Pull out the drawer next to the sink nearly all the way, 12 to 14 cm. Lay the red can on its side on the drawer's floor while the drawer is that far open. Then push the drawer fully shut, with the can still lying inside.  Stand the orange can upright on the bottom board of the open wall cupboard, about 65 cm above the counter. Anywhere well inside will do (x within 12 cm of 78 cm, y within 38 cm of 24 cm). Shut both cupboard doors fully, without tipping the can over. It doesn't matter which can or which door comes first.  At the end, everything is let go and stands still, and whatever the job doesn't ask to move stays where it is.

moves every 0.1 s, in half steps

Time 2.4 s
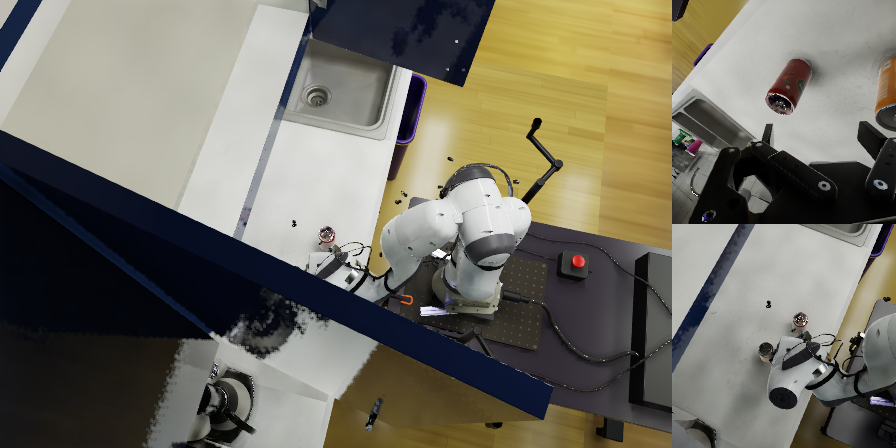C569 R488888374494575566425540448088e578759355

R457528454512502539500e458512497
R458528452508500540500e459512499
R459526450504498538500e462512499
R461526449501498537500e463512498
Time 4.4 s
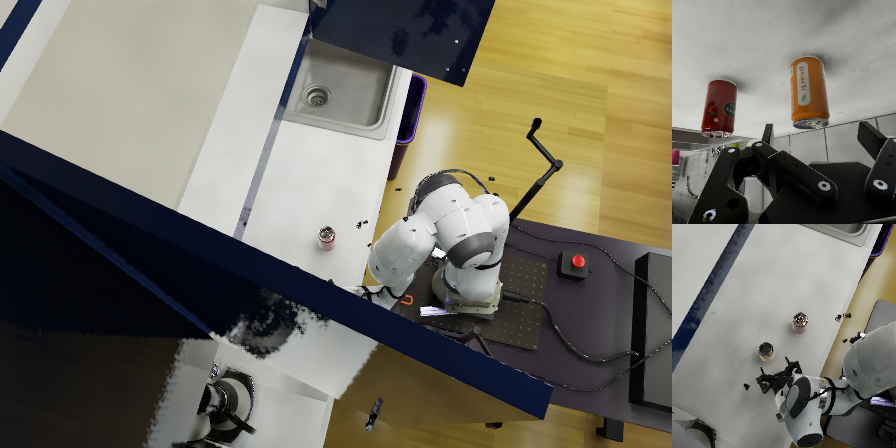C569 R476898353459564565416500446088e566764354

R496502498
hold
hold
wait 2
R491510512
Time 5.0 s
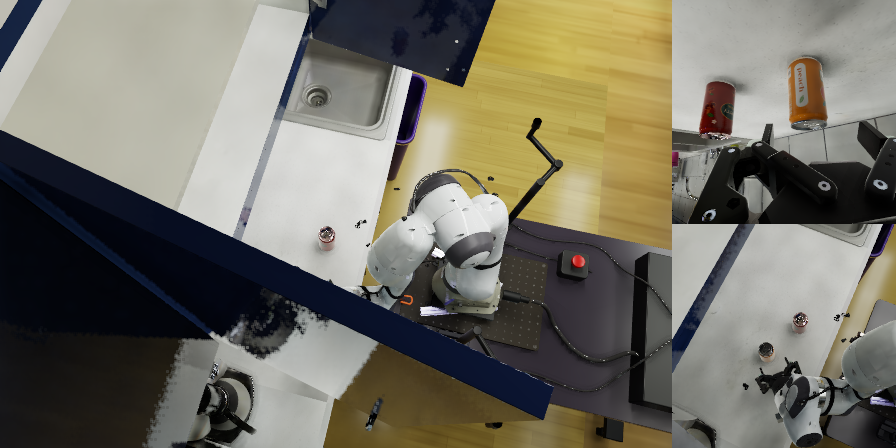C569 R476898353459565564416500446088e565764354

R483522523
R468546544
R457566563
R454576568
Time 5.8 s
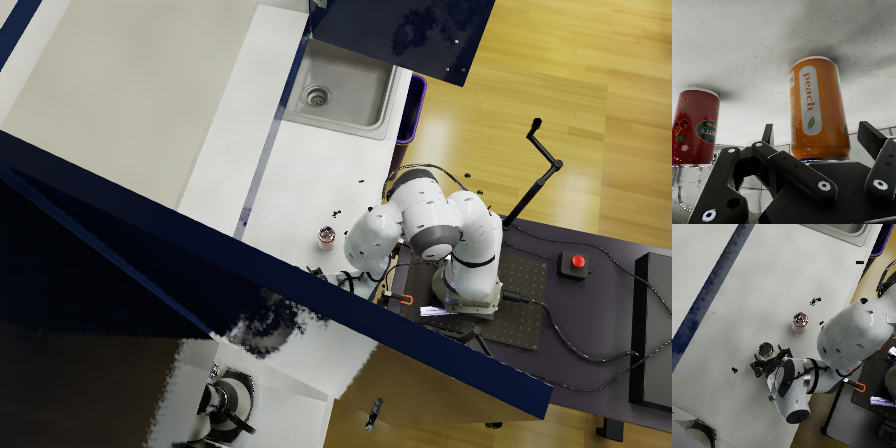C569 R467912367459565564416500446088e551772362

R489512506
R494502502
R497498502
R498498504
hold
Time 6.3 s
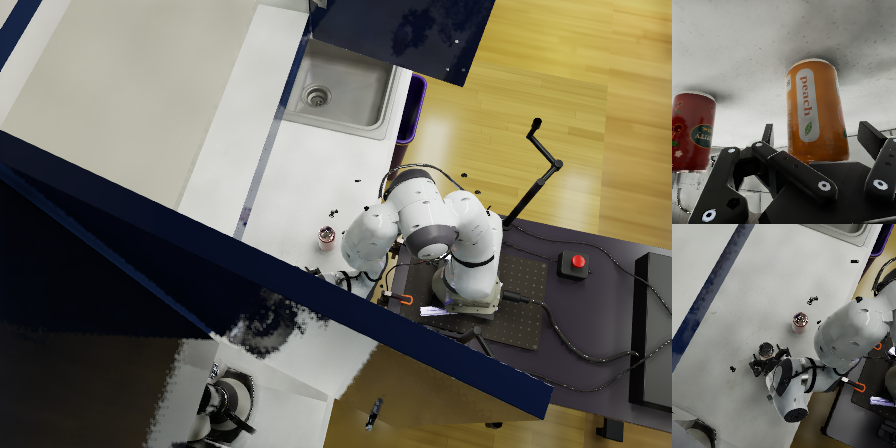C569 R466913367459565564416500446088e550773362

hold
hold
R499498496
R500496497
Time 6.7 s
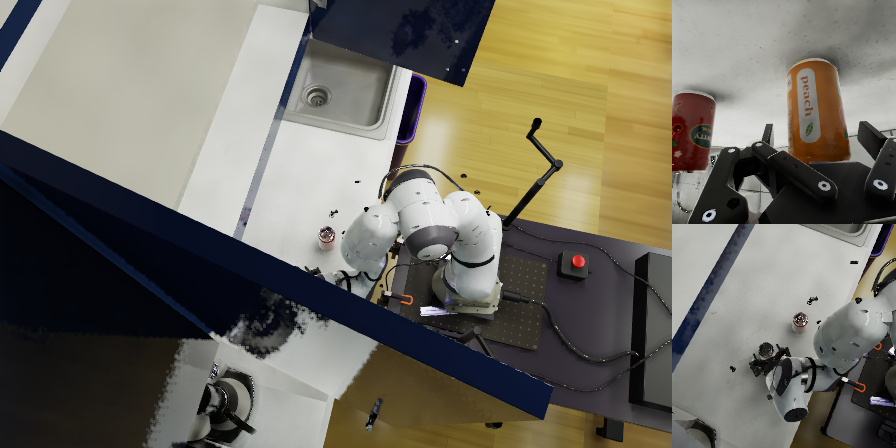C569 R466913367459565564416500446088e549773362

hold
hold
hold
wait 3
R500498500500502500460
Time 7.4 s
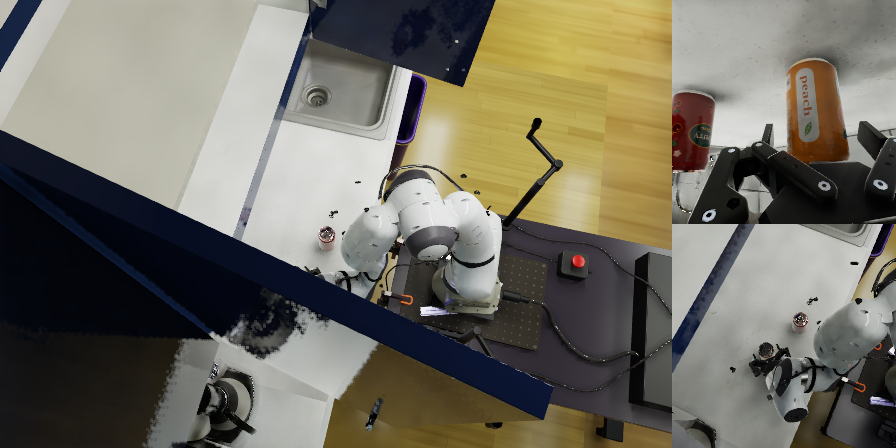C569 R466913367459565564416500446087e550773362

R501498502500502500460
R503500500500502500460
R503500500500502500460
R503500500500502500460
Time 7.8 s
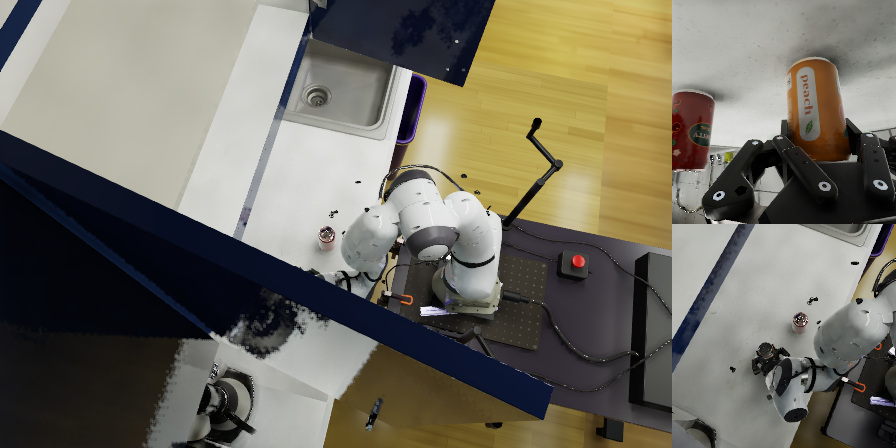C569 R465912367458564564416500446058e550773362

R503500500500502500460
R503500500500502500460
R503500500502500499460
hold
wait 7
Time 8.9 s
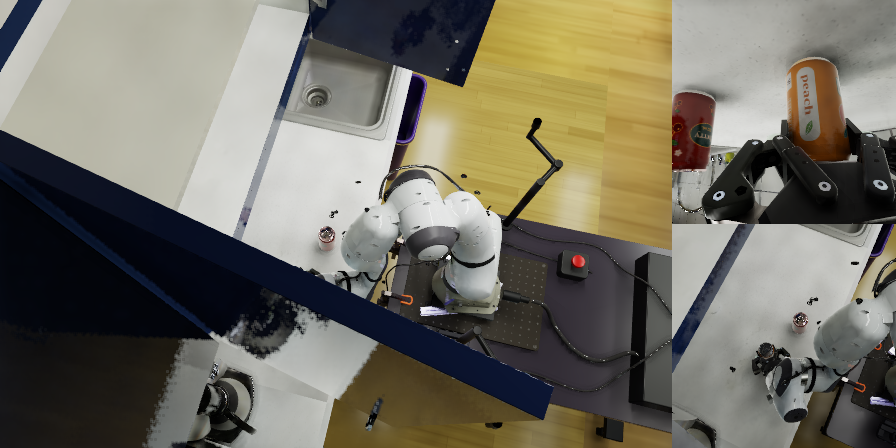C569 R466912367459565564416500446058e550773362

R503482500
R503464500
R504424499
R506386498
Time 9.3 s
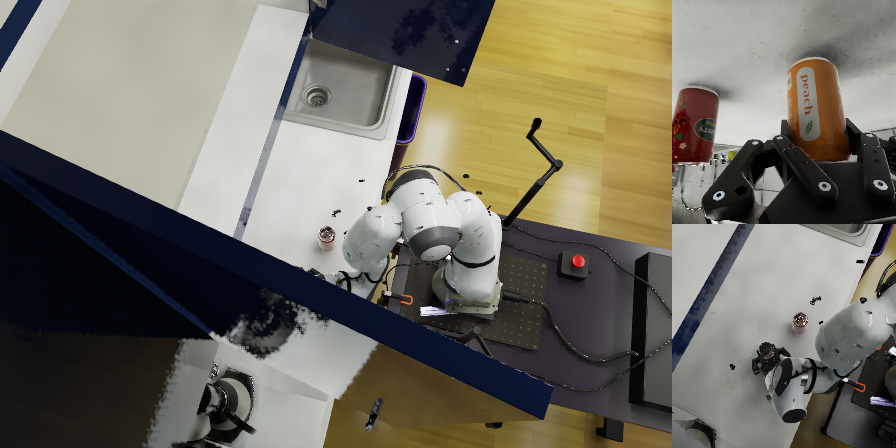C569 R466909367461565565415501448058e553771361

R509344498
R513318500
R517306519500490503490
R522304539501484504490
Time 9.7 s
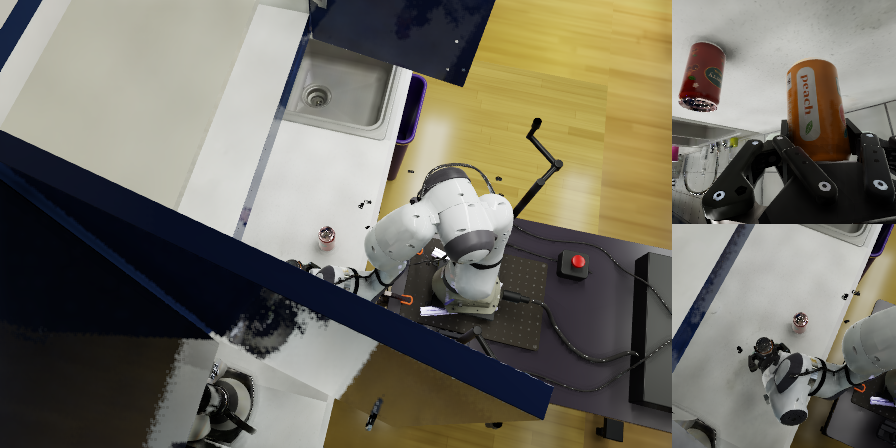C569 R466886366461565565415501447058e571762356

R527314568501478504490
R531324590501472504490
R532332604502468503490
R534334607502466503490
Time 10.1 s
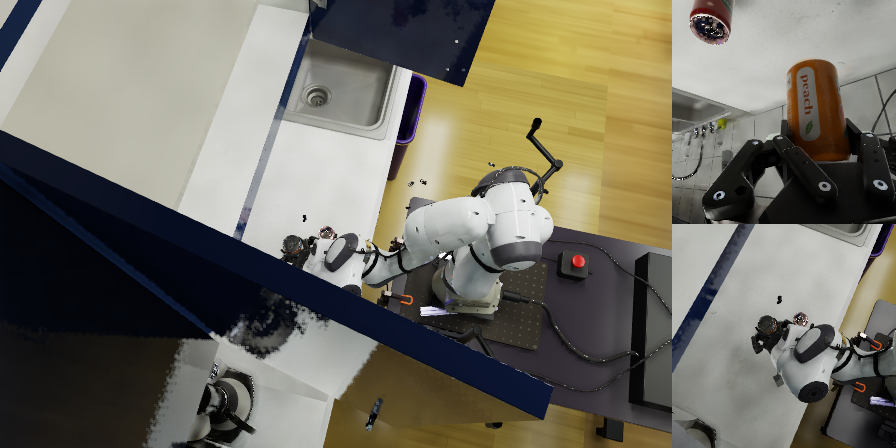C569 R468861378453565559422500437058e596757352

R534332597502466503490
R533330586502466503490
R531326570502466503490
R527324555502466503490
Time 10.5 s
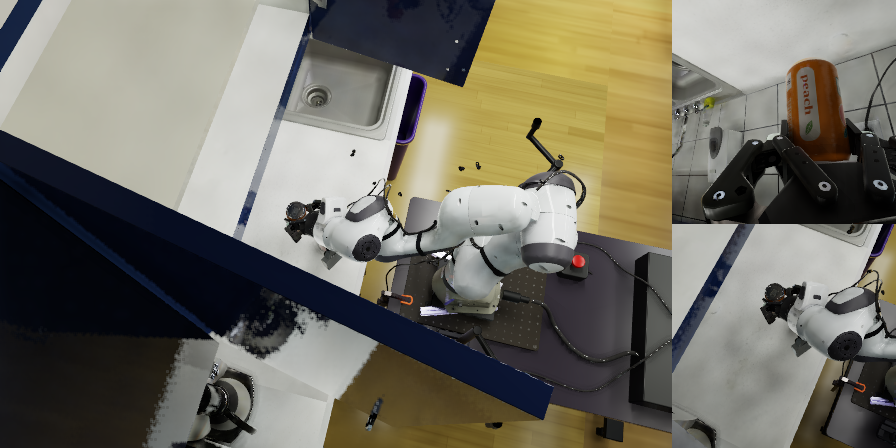C569 R472837392445566552432500427058e617759352

R525322539502466503490
R522320529502466503490
R519314525504470502490
R518310524504472502490
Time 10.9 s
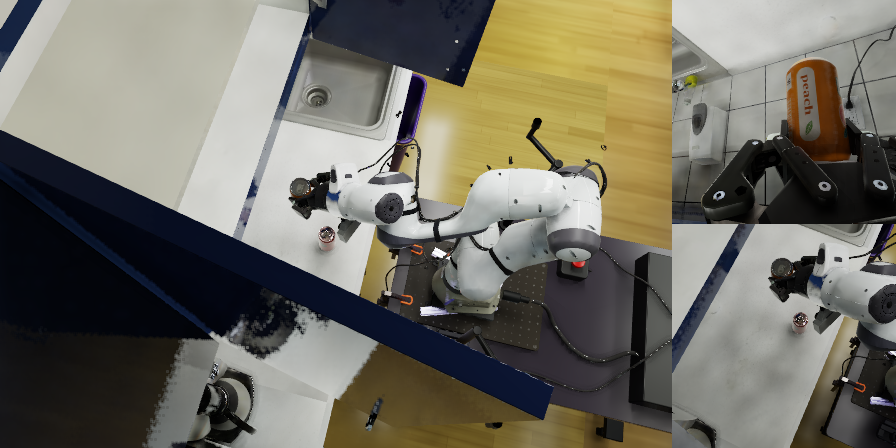C569 R476812397437565541444498417058e632764359

R515308523506474501490
R514308525506474501490
R511306527506476501490
R509306528506476501490
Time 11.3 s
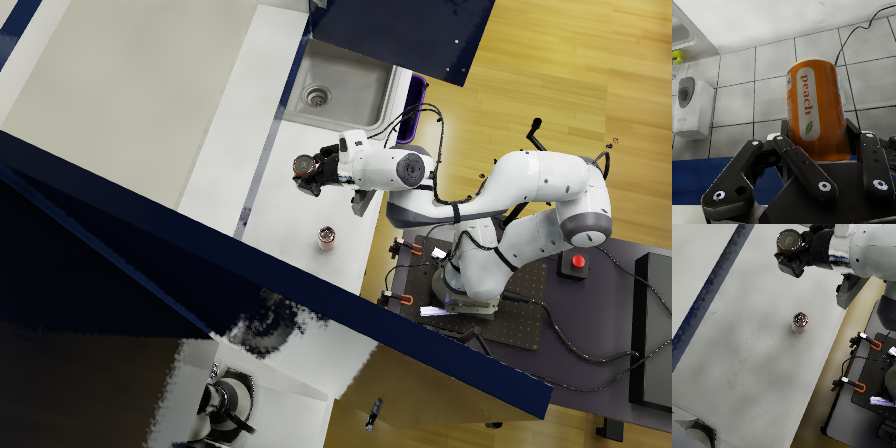C569 R480786399431565533455498411058e640768368

R508304530504476499490
R507304532504476499490
R490306536504476499490
R473310541506478501490
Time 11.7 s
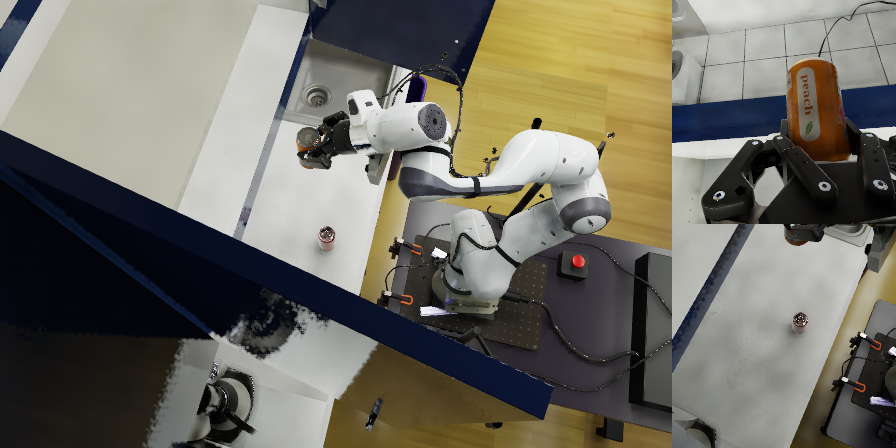C569 R483760402427565523468497405058e638769376

R431342548506482501490
R393374552507488500490
R363418552509494498490
R349448550510500497490
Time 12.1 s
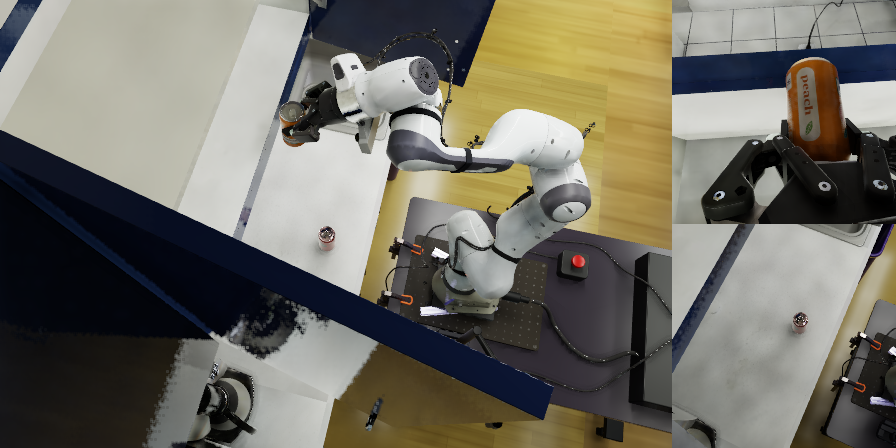C569 R472746407425565515477496403058e624764380

R348468548509502498490
R351472549511504501490
R356472552511506504490
R362472553512506506490
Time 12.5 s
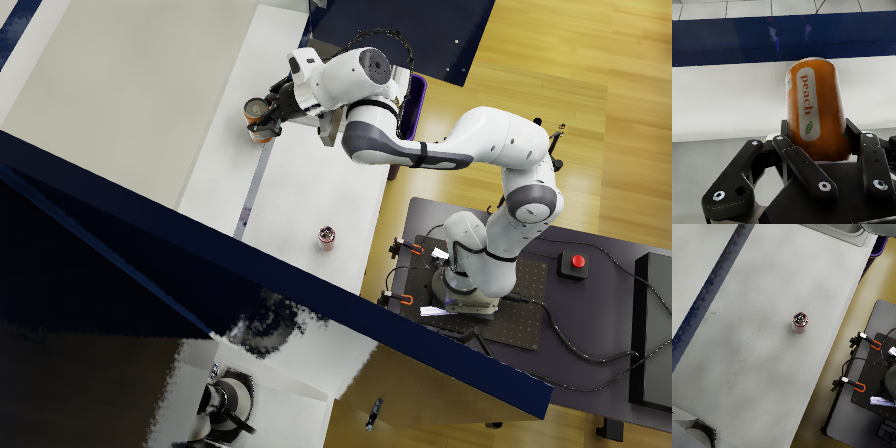C569 R453749411427567513478495403058e606759377

R378478548512506506490
R393482544513506507490
R416480539515506506490
R437484533514506505490
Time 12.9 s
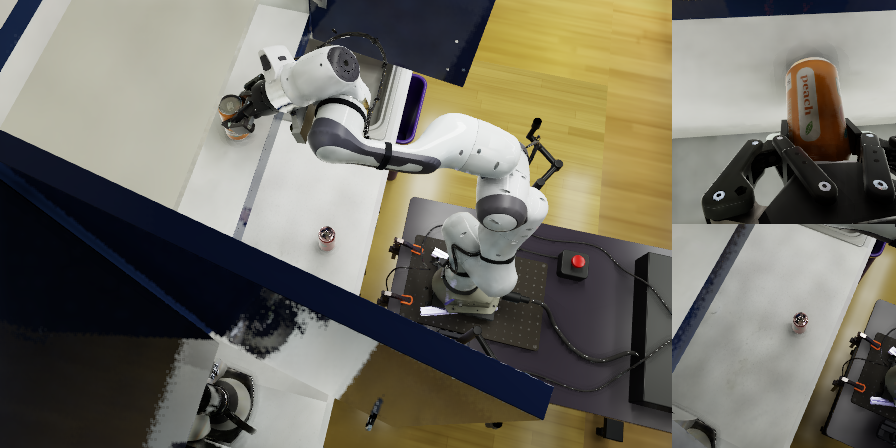C569 R440751414426566514478496403058e593758373

R459484529512506503490
R472484526511506504490
R481484525510506503490
R487484523508504504490
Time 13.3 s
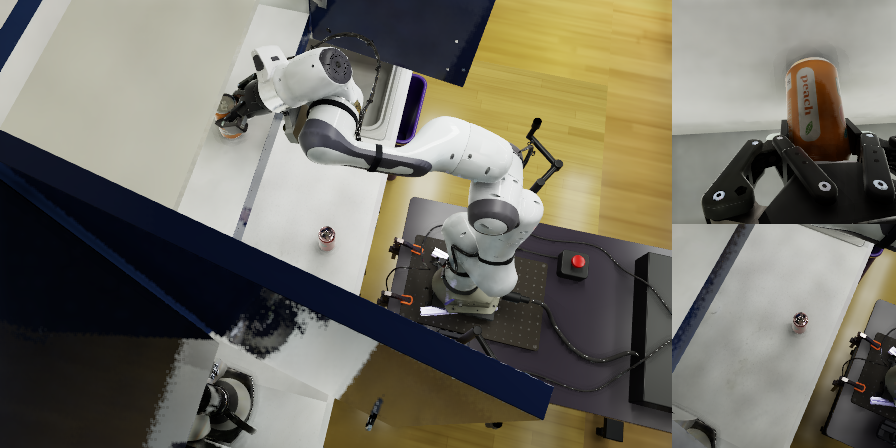C569 R437751415426566515477497403058e589758371

R487484523508504504490
R489484521510504503490
R489484519508504504490
R490484513507504502490
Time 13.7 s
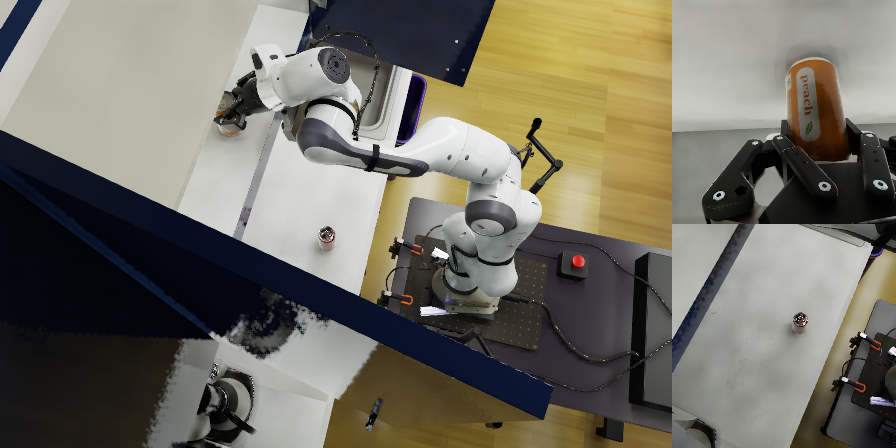C569 R436750417426565518476499403058e588758370

R493484508
R498488504
R501492502
R504498502
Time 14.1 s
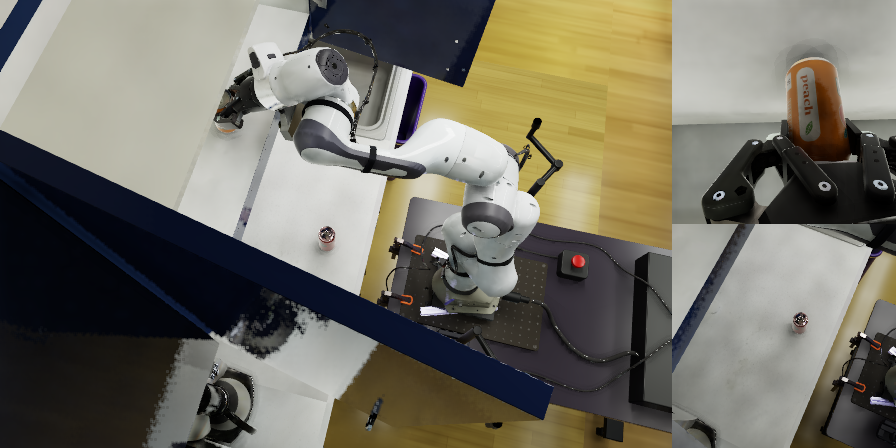C569 R435748417426564519475500403058e586758370

R505502504
R505504504
R504504502
R503504500
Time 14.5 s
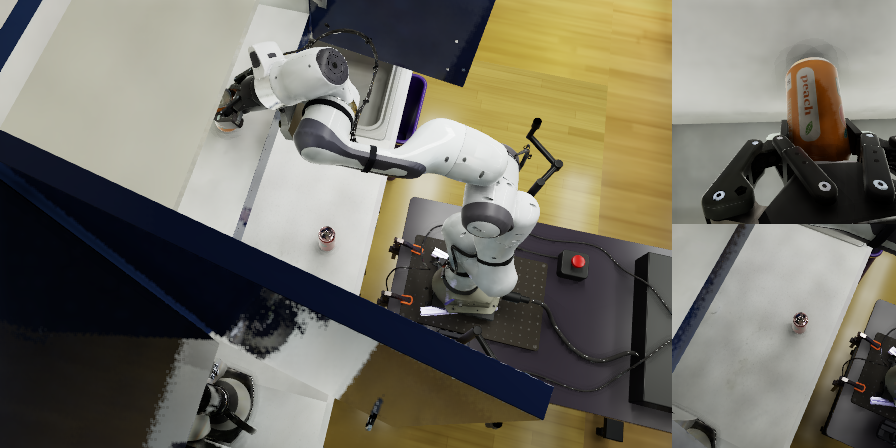C569 R435748418426564520475500403058e586758370

R504504499
R504504499
R504504499
R503504498
R503504498
R502504496
R502504496
R502504496
R503502498
hold
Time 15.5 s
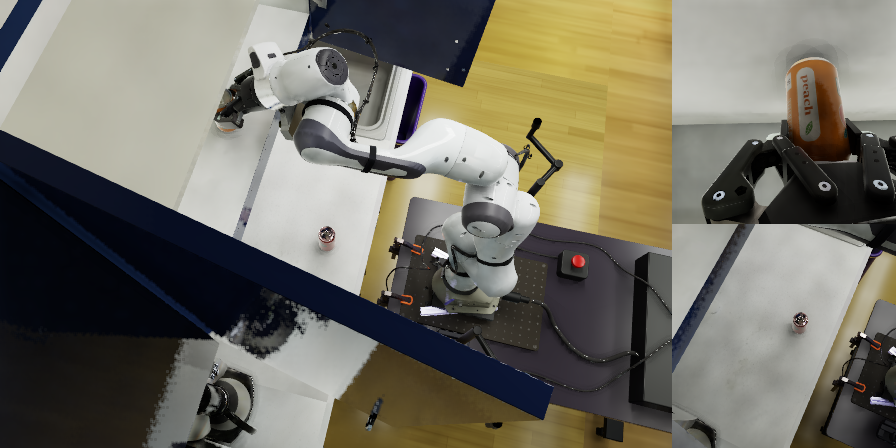C569 R435749418426564520475501403058e586758370

hold
hold
hold
hold
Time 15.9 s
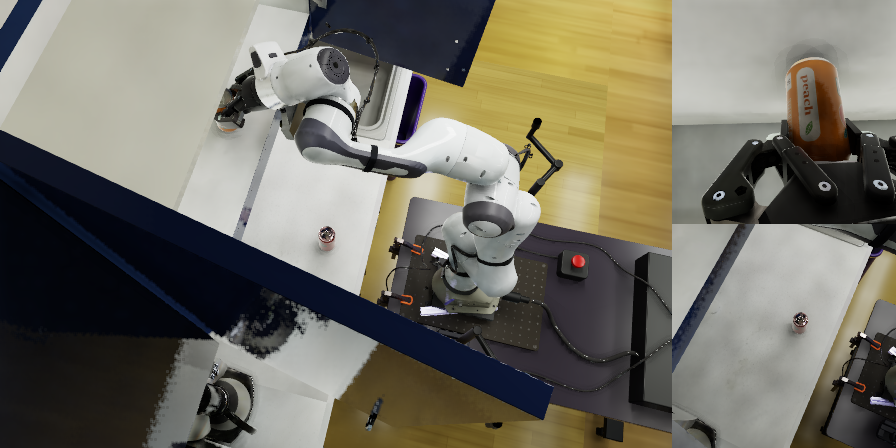C569 R436749418426564519475501403058e587758370

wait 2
R499506498
R499510498
R500514500
R500514500
R498514501
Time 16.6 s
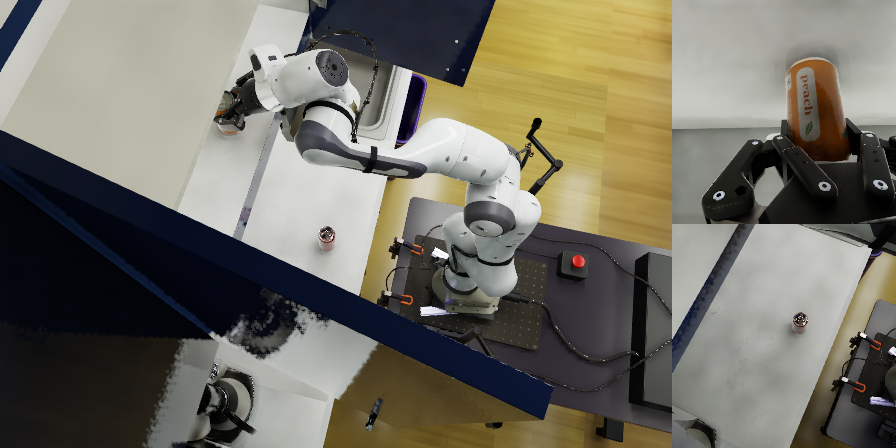C569 R436751417427565519475501403058e587758370

R498514501
R497518502
R496522501
R494528502
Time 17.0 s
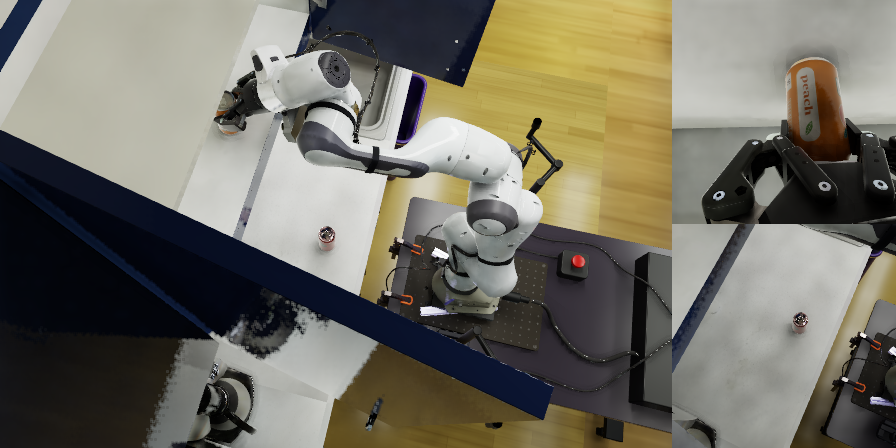C569 R437751417426564519475501403058e589758371

R500500500
hold
hold
hold
R500500500500500500531
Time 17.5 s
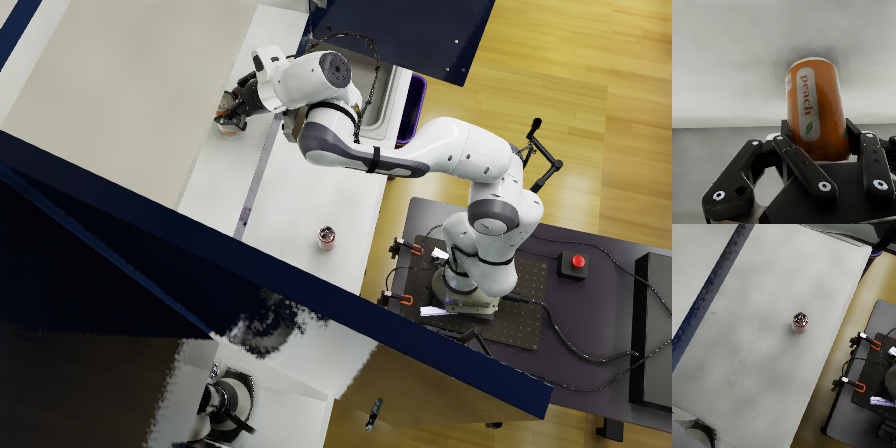C569 R437751417426564519475501403058e589758371

R500500500500500500531
R500500500500500500531
R498502501500500500523
R498502501500500500513
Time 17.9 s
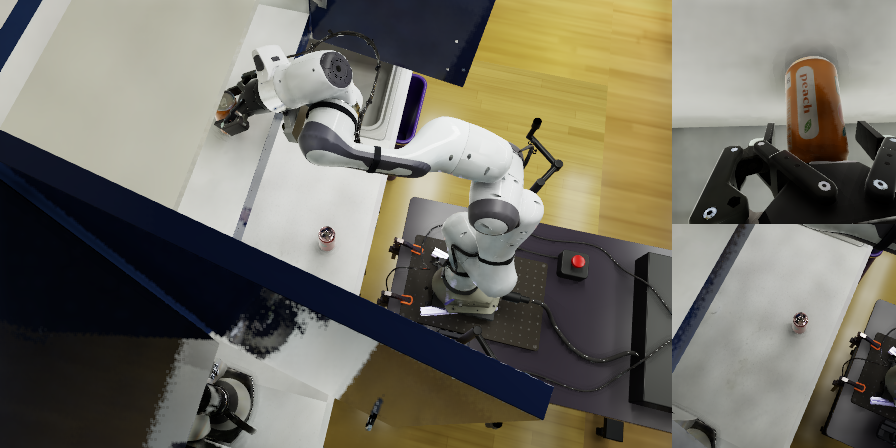C569 R437750417426564519475500403087e589758371

R498504501
R498504501
R498504501
R498504501
R498504501
R498504501
R498504501
hold
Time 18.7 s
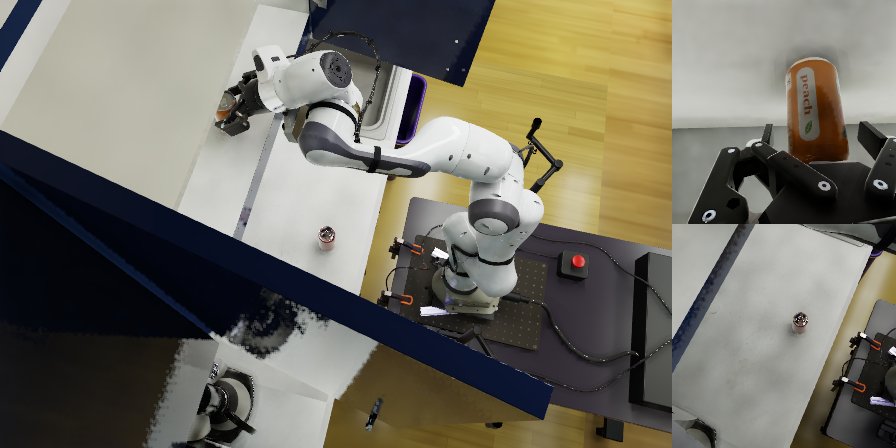C569 R437751417426564519475500403088e589758371

hold
hold
R515494496
R534488492
R565478483
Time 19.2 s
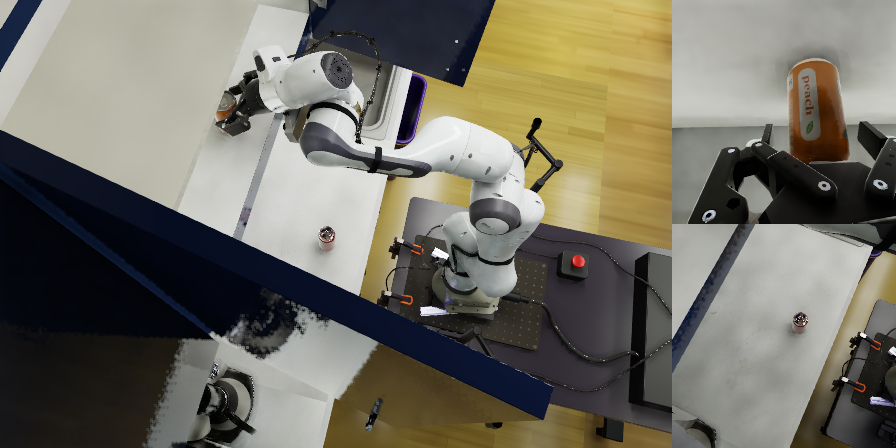C569 R438750417426564520475502403088e591758372

R595470473
R630458463
R656450456
R673446456497498500500
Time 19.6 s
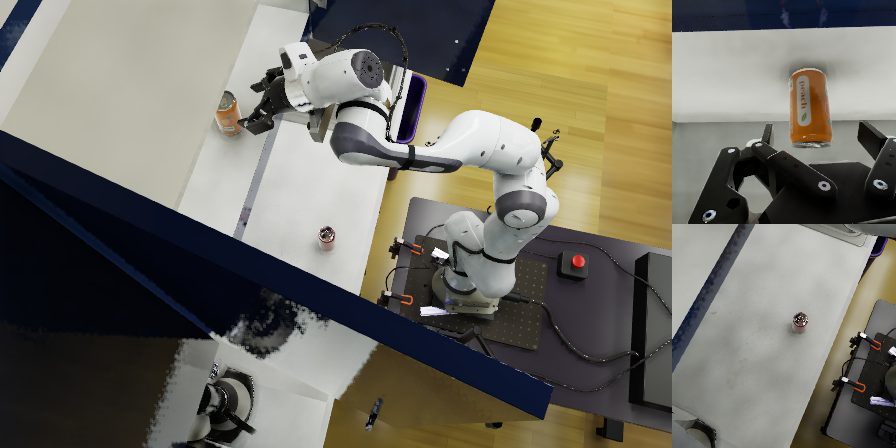C569 R454743414426564521474502403088e605759375

R682446458498500501500
R686456476502508506500
R687468490505514509500
R687484510508520514500
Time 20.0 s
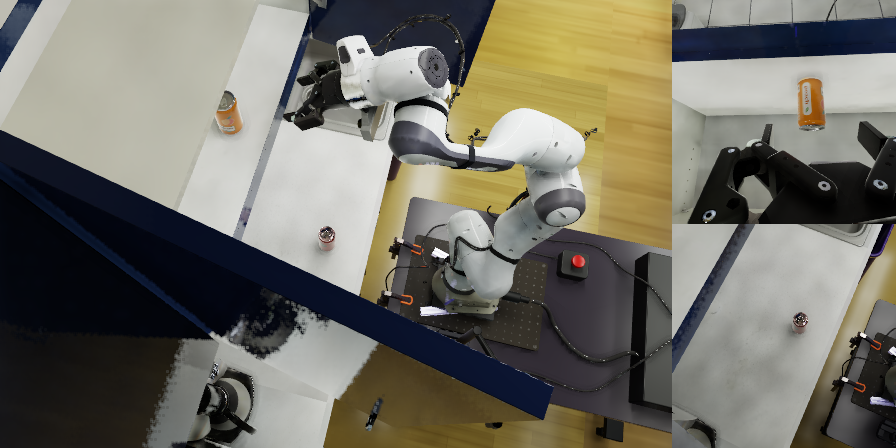C569 R480732411425560526469503405088e625764377

R685494524509524515500
R686500532511526517500
R685502534512528519500
R684502536512528519500
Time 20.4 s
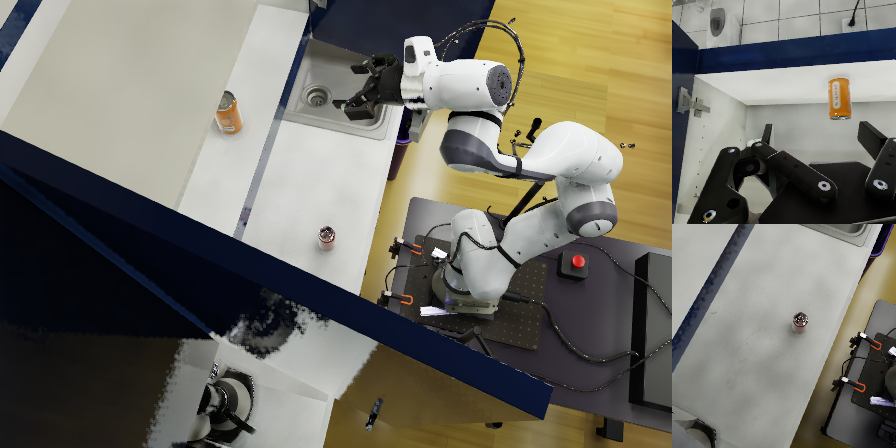C569 R507728417424551540456505410088e646774373

R681502535513528520500
R681502535513530520500
R679502536513530520500
R678500538513530520500
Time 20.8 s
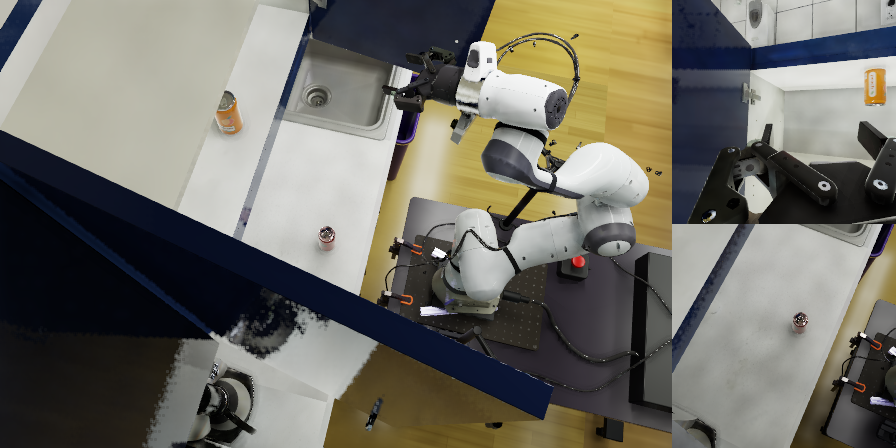C569 R534725423426539555442506419088e661787366

R678500538511530521500
R676498539511530521500
R674498540510530520500
R672498540512528519500
